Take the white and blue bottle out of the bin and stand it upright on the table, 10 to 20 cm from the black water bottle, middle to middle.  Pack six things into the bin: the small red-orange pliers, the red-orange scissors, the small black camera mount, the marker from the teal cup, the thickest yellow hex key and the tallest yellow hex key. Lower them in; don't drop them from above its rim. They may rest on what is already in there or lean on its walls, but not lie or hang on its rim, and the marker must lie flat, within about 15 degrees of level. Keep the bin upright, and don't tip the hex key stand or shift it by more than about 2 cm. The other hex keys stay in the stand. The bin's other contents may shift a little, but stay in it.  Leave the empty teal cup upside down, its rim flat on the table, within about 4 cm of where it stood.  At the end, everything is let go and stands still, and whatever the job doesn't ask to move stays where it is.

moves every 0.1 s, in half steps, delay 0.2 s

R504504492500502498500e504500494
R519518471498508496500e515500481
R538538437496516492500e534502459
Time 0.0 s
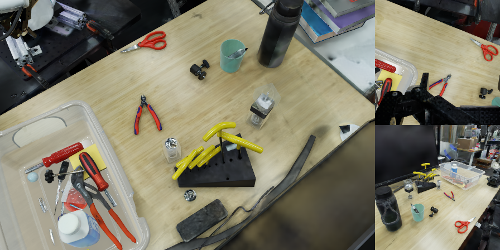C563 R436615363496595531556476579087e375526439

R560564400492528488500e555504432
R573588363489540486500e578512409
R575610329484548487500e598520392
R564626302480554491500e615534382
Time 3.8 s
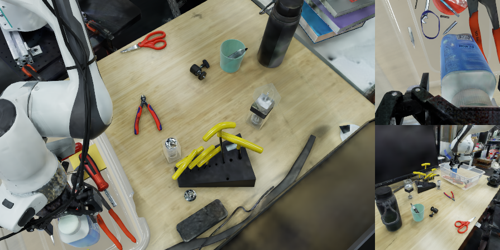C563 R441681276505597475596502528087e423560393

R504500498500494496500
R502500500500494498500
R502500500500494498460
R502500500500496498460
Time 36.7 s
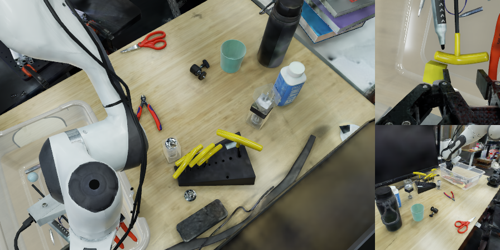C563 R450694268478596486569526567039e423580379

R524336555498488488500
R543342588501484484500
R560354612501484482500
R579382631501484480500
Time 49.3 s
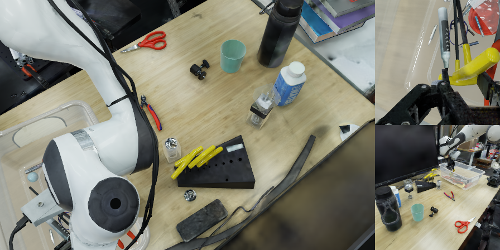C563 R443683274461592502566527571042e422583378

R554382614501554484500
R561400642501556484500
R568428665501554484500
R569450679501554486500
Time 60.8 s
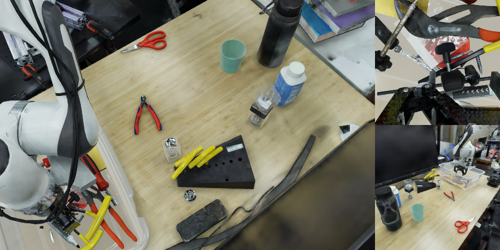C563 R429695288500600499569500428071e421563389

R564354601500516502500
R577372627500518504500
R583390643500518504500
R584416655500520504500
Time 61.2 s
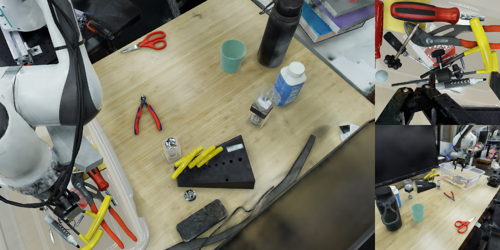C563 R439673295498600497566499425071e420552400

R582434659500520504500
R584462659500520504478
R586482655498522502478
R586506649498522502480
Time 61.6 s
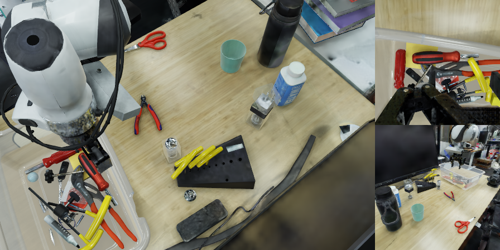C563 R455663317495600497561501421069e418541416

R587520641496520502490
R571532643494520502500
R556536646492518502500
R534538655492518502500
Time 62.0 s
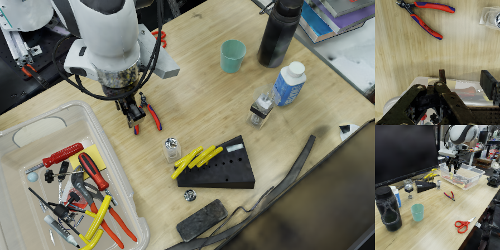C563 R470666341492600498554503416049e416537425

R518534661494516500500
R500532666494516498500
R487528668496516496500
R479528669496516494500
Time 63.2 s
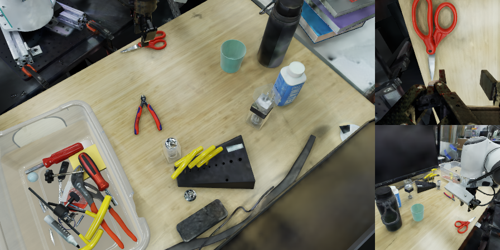C563 R467686417485599494542501409049e406531440

R501508516500510494500
R508502500500510494500
R512500496498508494500
R512500496498508494500
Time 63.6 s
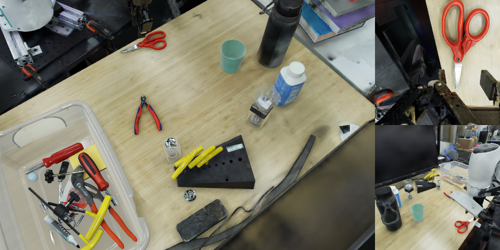C563 R464689423485599495541501409049e407531442

R510500496498508494500
R508500496500506496500
R504502496
hold
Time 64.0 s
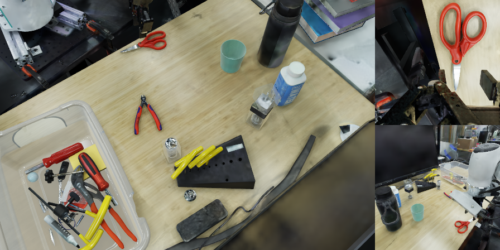C563 R466689423487599495539500408049e407531442

hold
hold
hold
hold
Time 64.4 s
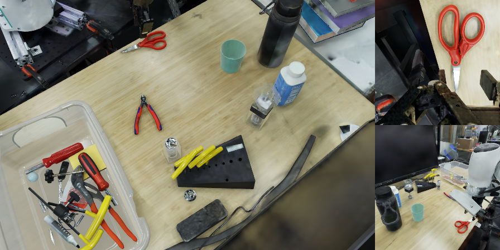C563 R466689423487599495537500407049e407531442

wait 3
R498524500
R496548500
R492568498
R488580498
R490574496496498504500
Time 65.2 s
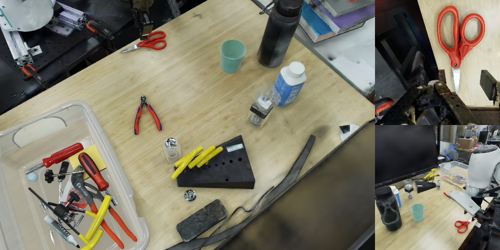C563 R466693422489599497536501407049e411533444

R494566498
R502542500
R508524502
R510510504
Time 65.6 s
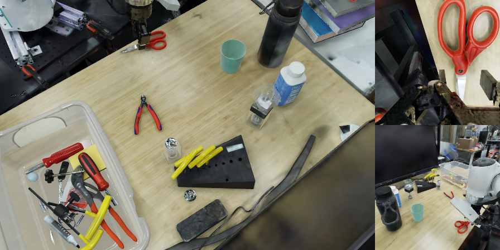C563 R463702421487599494536500407049e420538448

R510502506
R508500508
R508500508
R506500508502498500460
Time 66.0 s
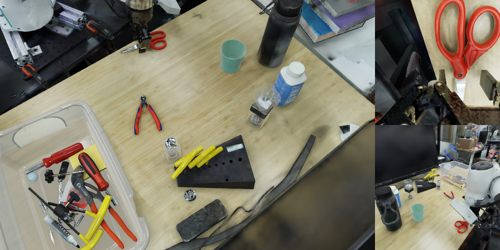C563 R464703421487599494537499407049e423539448

R502502506502498500460
R500502502502498500460
R498500500500500502462
R498500500500500502472
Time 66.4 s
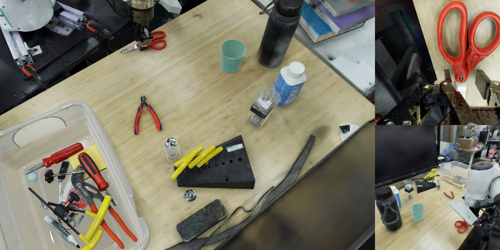C563 R464704422487599495538500407028e423539448

R498500500500500502478
R498500500500500502478
R498482498500498502478
R500464498
R509448468500482500490
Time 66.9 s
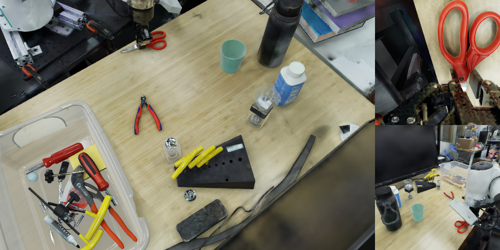C563 R464704422487599495538500407021e422539448

R520436445500470500490
R530428405502458500490
R535424375504450500490
R538426355504448500490
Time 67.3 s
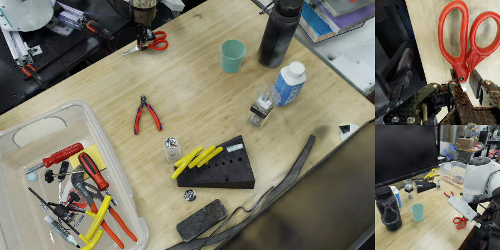C563 R467698414488599491550499413021e420537445

R536428345504448500490
R532428343502448500490
R530430343502448502490
R524428345502448502490
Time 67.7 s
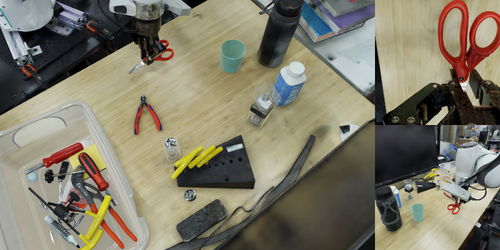C563 R474688390491599490570499429021e416535438

R518426345500450502490
R502424346500452502490
R490422347500456502490
R470420353500460504490
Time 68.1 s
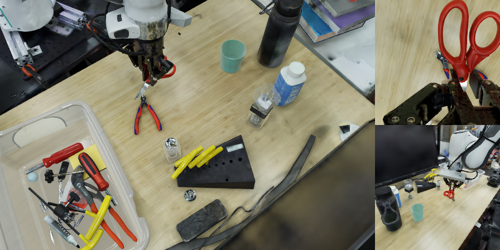C563 R477678365494599488586499449021e415535431

R455418358502464502490
R439420366502468502490
R427422371504472500490
R419432375504476500490
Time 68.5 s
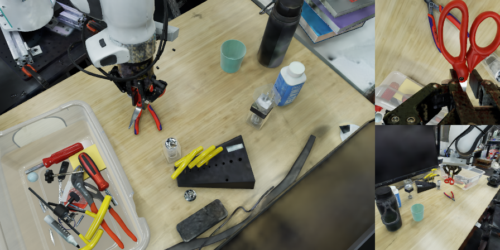C563 R471667341495599485594500466021e412535425

R415442373504476500490
R417462367502478500490
R423478361502478500490
R432506351502478502490
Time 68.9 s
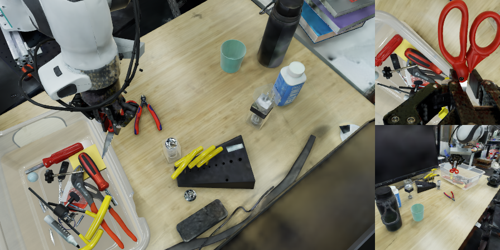C563 R457657320498599486597499478021e409535419

R442530344500476504490
R462564342500478506490
R478590343502480506490
R505624364502482506490
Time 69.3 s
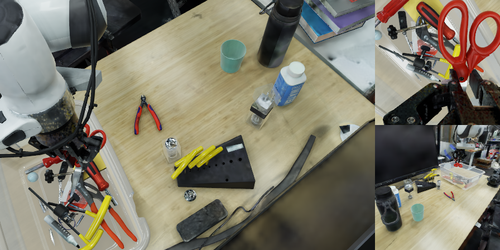C563 R445656298501599485599497488021e412541409

R527650381502486506490
R537654415502490504490
R540648440500494504490
R532618459
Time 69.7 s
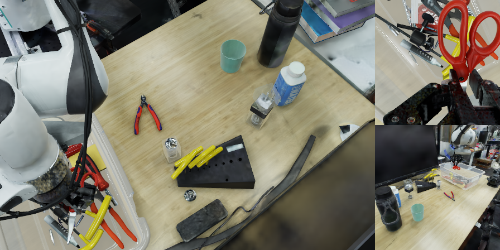C563 R444674281500599487600499495021e420556395

R521588469
R513562476
R509546480
R507528484
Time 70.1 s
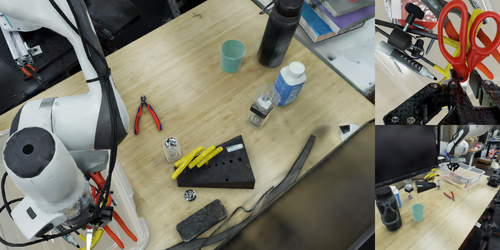C563 R447691278498599488600501496021e425568387

R504516488
R506508490
R506504492
R506506492498498498526
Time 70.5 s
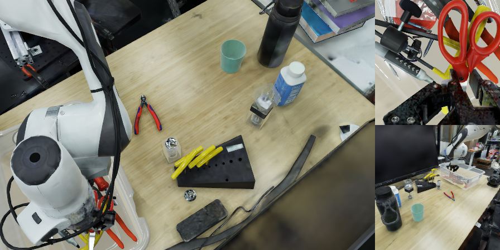C563 R447694277498599487600501496021e425571386

R504506494498498498526
R502506494498500498526
R500506496498500498519
R500506498498500500510
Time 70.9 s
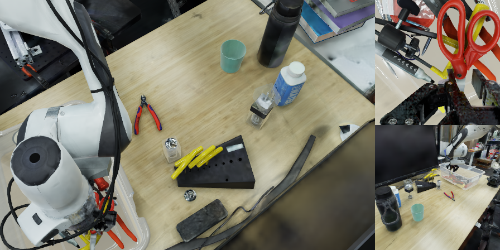C563 R448694276499599487600500497037e425571386

hold
hold
hold
hold
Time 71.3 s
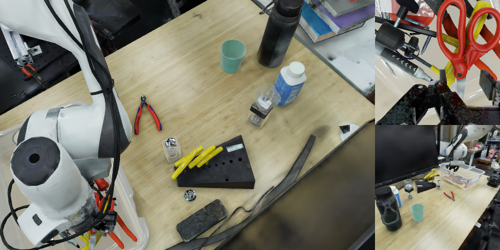C563 R448695276499599486600500497047e425571385

R500472500
R500444502
R501398520
R498356542502498502500
R501340590506496502500
R499340634508496502500
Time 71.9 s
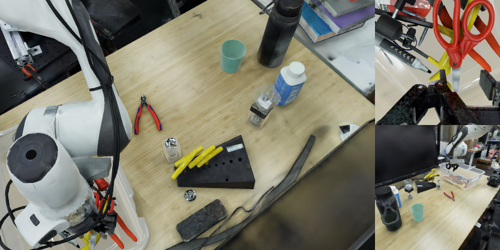C563 R450686274500599483600499498047e424566389

R503364676508496502500
R504390702510496502500
R513428721510494500530
R521456725508492500530
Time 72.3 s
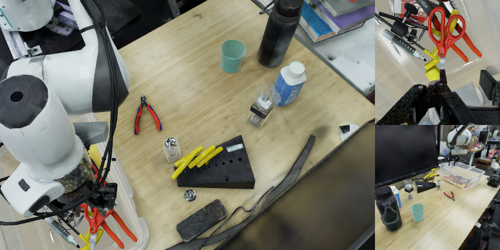C563 R454664288500598482600500503047e420551402

R525484723506492500528
R530500717504492498519
R530522709504492498510
R526536701502492498500
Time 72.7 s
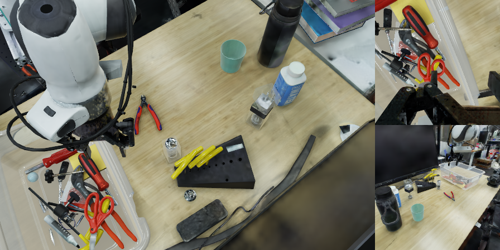C563 R462659317500599485600501510076e413538417

R523560687502494498500
R521578677502494496500
R516600653
R513614631502498498500
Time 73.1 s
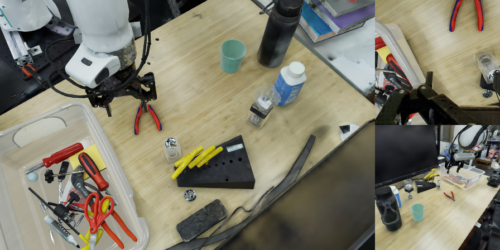C563 R469668344502599486599501516077e409534425

R505608586
R500598546
R493564516
R490536500
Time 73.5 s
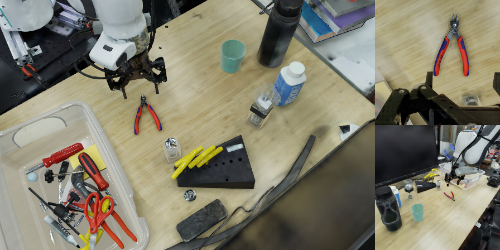C563 R473683361503599487598499518077e414536427

R492512494
R496498494
R498494496
R498496500
